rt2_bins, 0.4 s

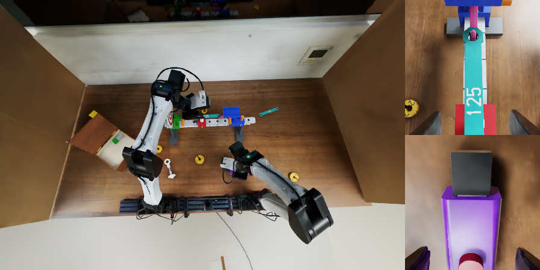R 156 -161 46, 0 0 -100, 96 -27 0, 57. L 392 21 251, 2 -66 -75, -100 -2 0, 45. Camera 40 22 909, 35 0 -94, -3 -100 -1

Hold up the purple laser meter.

0 129 128 119 128 128 128 95 128 128 128 128 128 128 128
